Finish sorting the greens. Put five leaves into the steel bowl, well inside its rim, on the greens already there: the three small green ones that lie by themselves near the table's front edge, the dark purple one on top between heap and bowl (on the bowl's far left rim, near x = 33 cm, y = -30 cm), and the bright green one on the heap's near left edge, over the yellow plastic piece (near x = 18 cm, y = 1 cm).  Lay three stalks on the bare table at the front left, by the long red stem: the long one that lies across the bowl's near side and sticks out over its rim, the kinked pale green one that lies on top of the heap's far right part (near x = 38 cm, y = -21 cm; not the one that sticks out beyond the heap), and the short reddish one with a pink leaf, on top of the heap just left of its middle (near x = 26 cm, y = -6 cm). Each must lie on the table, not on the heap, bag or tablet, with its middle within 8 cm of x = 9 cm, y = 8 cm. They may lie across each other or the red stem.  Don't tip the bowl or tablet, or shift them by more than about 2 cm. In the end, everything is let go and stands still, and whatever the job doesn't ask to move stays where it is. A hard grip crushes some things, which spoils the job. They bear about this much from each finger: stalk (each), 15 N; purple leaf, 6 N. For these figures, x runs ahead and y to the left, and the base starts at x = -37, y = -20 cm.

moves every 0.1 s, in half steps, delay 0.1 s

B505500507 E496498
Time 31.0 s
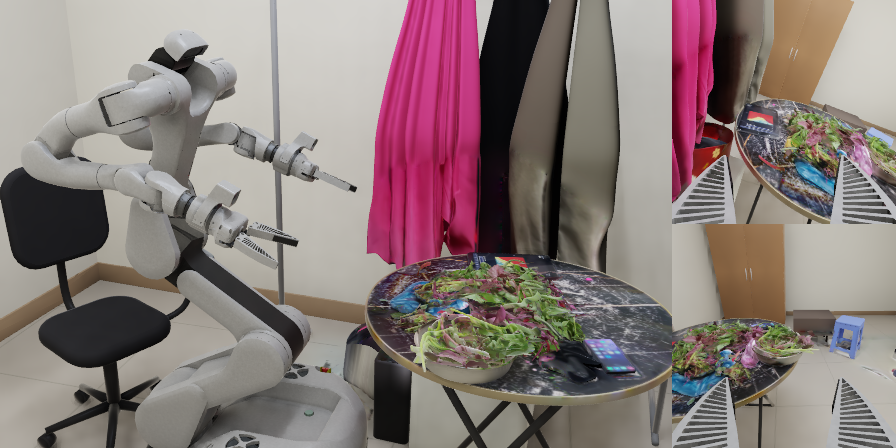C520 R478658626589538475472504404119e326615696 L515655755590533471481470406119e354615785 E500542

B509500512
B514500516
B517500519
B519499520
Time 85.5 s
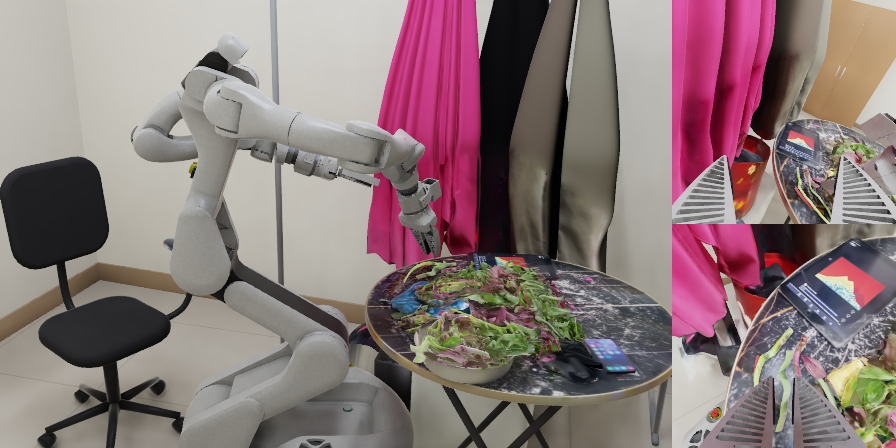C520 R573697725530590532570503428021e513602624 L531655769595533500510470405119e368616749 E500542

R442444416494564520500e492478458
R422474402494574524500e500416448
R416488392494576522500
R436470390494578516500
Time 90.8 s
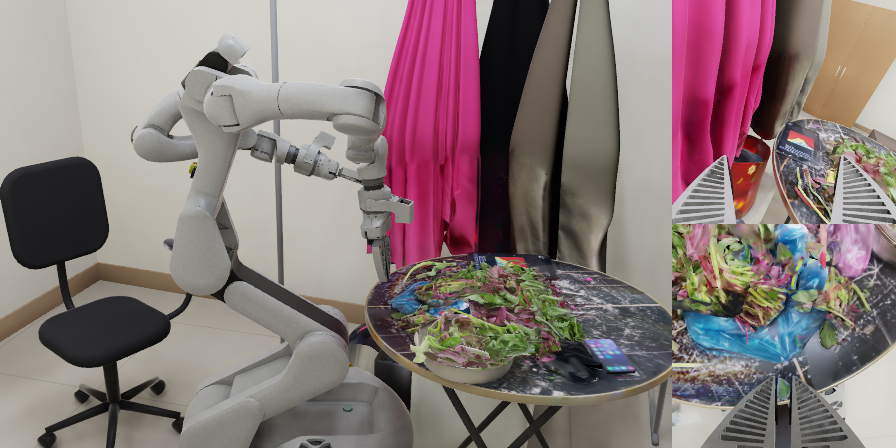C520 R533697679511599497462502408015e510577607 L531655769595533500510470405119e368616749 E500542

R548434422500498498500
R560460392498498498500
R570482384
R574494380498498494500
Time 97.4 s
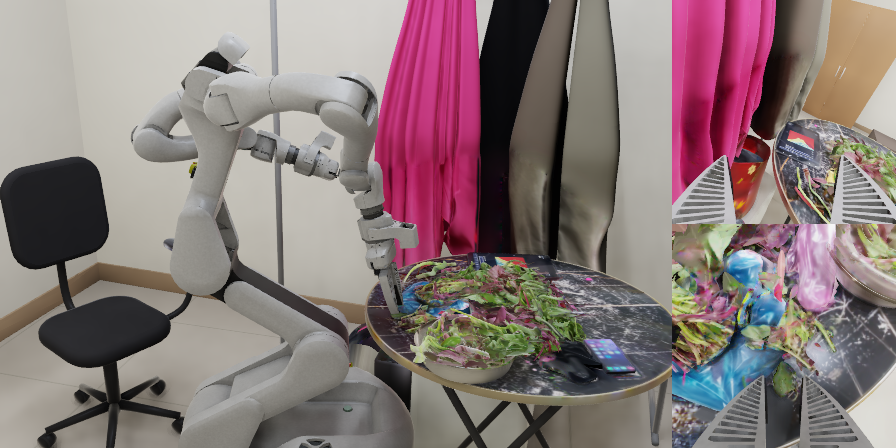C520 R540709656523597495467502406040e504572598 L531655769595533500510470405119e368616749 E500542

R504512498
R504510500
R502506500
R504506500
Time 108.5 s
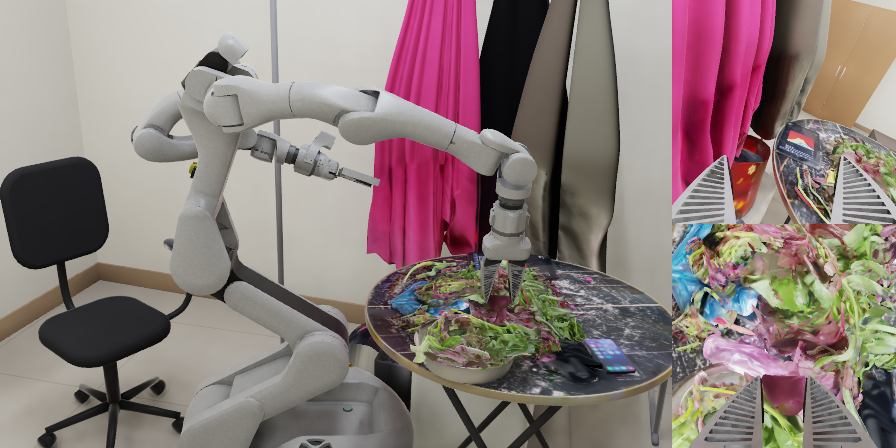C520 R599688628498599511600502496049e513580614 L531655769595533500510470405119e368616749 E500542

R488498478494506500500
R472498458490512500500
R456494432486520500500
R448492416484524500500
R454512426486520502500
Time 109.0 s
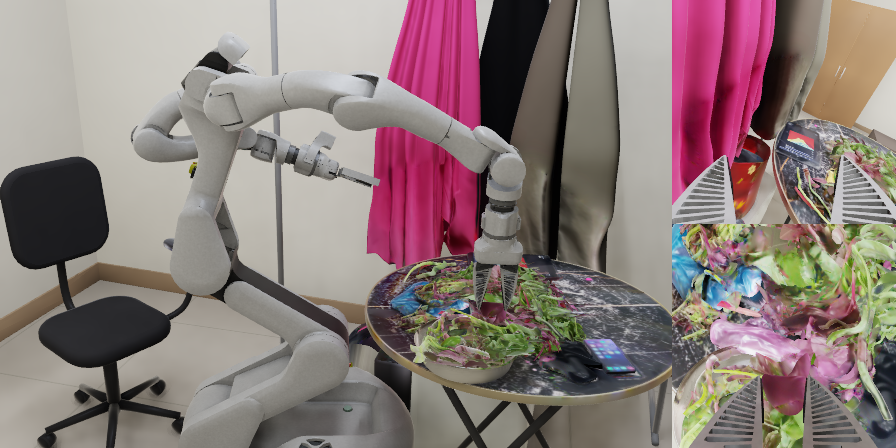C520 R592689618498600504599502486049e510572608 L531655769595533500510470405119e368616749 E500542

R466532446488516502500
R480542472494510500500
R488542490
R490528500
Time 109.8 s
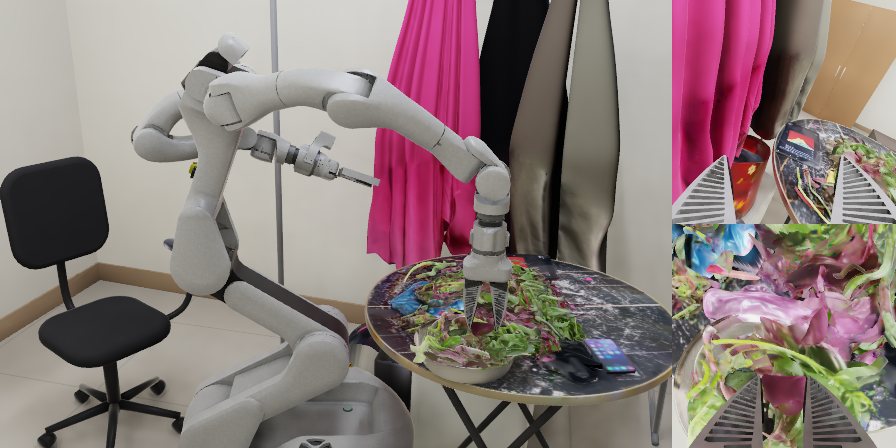C520 R587695609499600497597501477049e507570603 L531655769595533500510470405119e368616749 E500542

R492506500
R496504504
hold
hold
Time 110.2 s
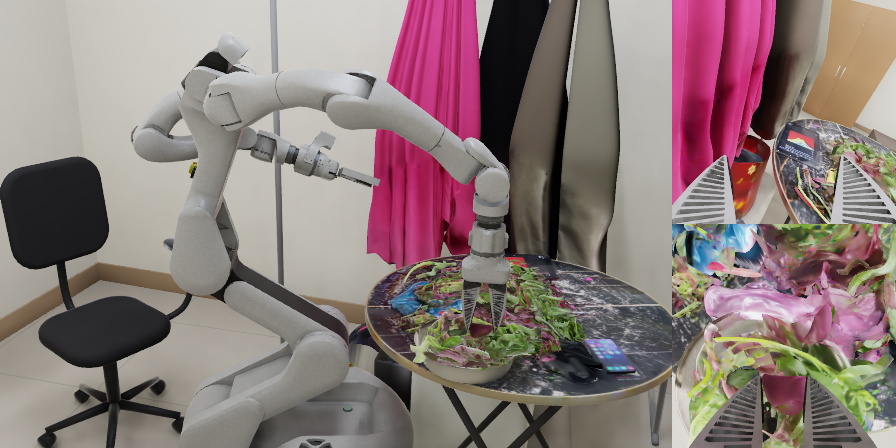C520 R586696608498600497597501476049e507570603 L531655769595533500510470405119e368616749 E500542

hold
hold
hold
R502500500500500500512
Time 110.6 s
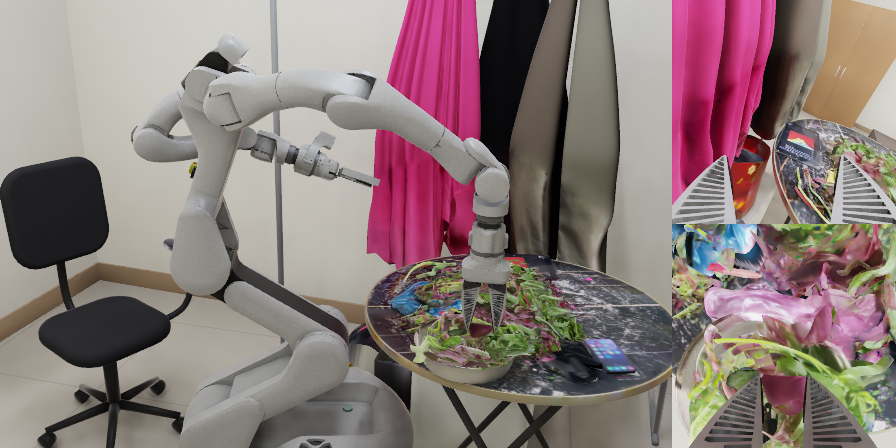C520 R586696608498600498597501476049e507571603 L531655769595533500510470405119e368616749 E500542

R502500500500498500512
R500498500500498500508
hold
hold
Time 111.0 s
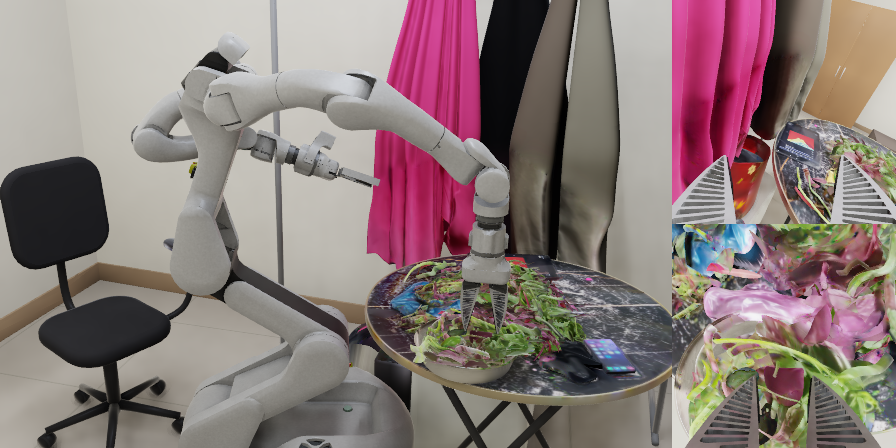C520 R586697609498600498597501476060e507571603 L531655769595533500510470405119e368616749 E500542

hold
R500470498
R498442498
R484414496
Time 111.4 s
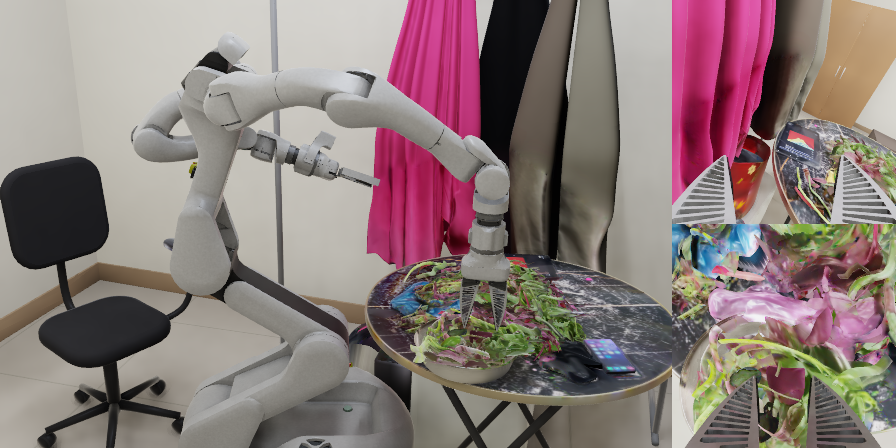C520 R586693609498600498597502477060e506568602 L531655769595533500510470405119e368616749 E500542

R472402492
R458402492
R448412492
R456434494e450462462
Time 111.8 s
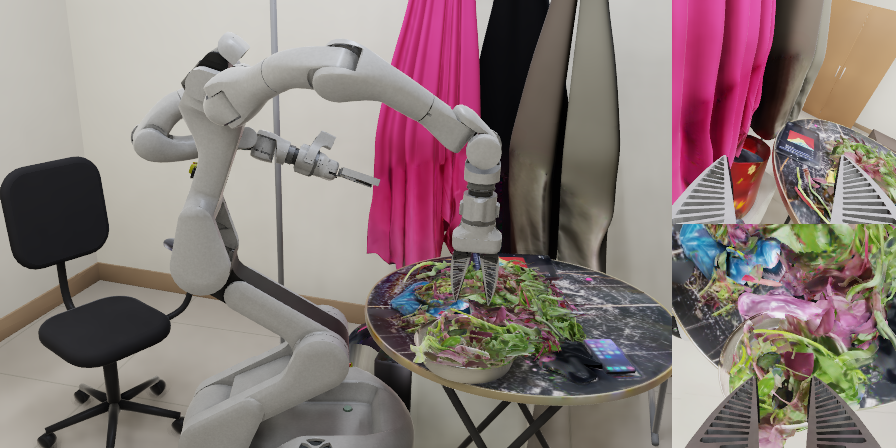C520 R578677608497600498597502477060e500555597 L531655769595533500510470405119e368616749 E500542

R472450496e462482470
R484476498
R494490496
R498498494
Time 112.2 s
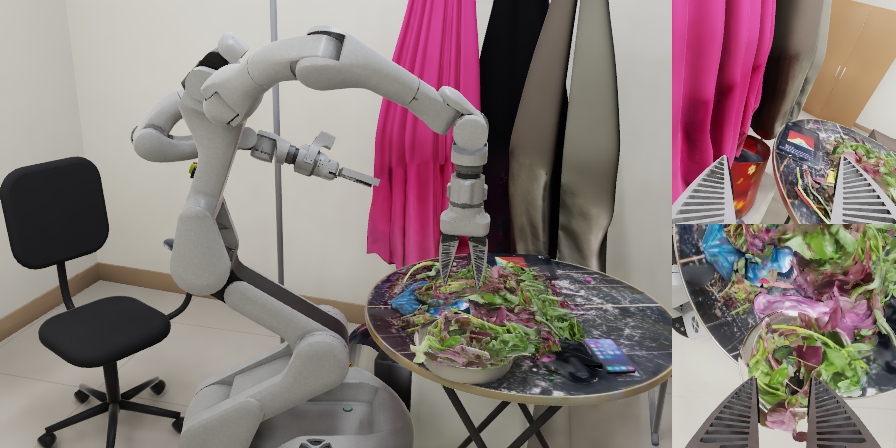C520 R573669608498600498597501477060e493550593 L531655769595533500510470405119e368616749 E500542

R498500494
R498502494
R498502494
R498500496
hold
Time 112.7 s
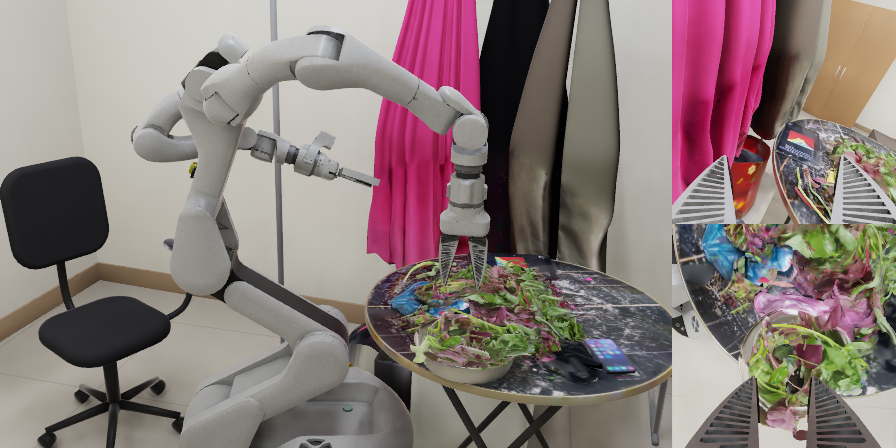C520 R573669608498600498597501477060e493550592 L531655769595533500510470405119e368616749 E500542

hold
hold
hold
hold
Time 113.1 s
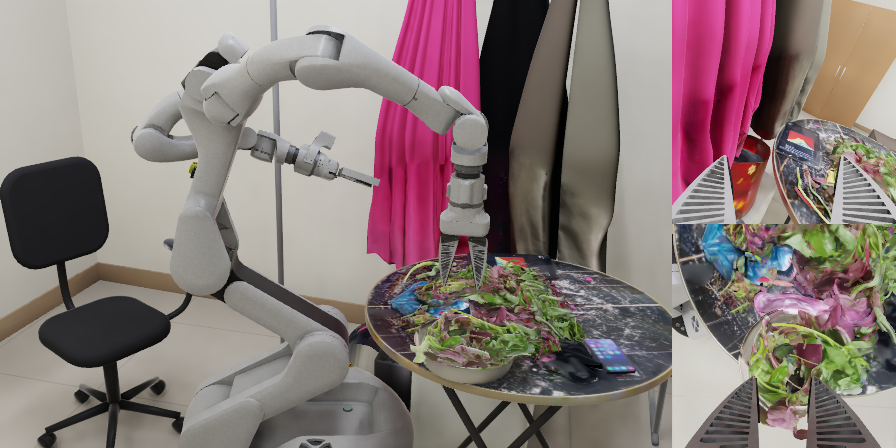C520 R573669608498600498597501477060e493550592 L531655769595533500510470405119e368616749 E500542

hold
hold
hold
hold
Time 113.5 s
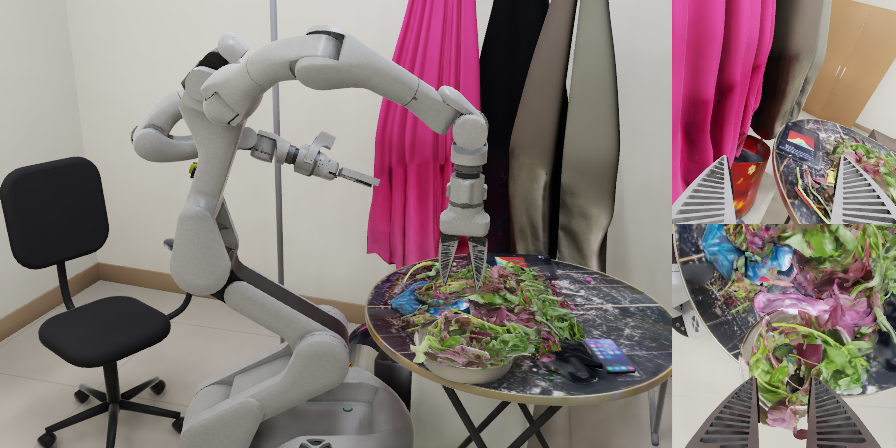C520 R573669608498600498597501477060e493550592 L531655769595533500510470405119e368616749 E500542

hold
hold
hold
hold
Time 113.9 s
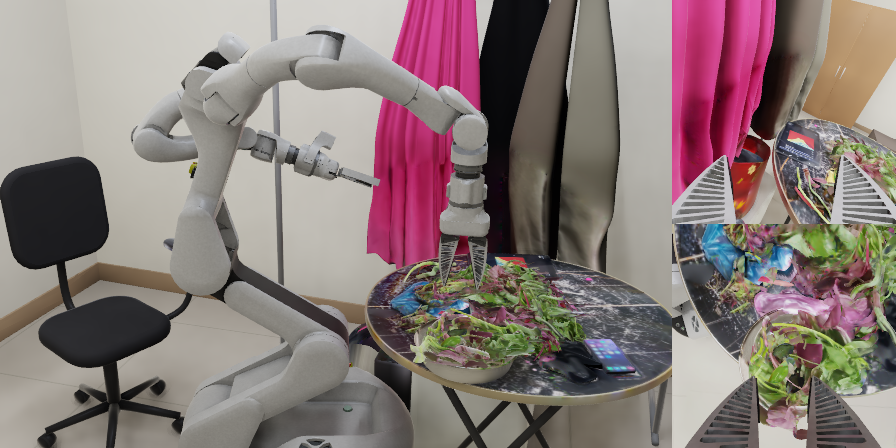C520 R573669608498600498597501477060e493550592 L531655769595533500510470405119e368616749 E500542

done
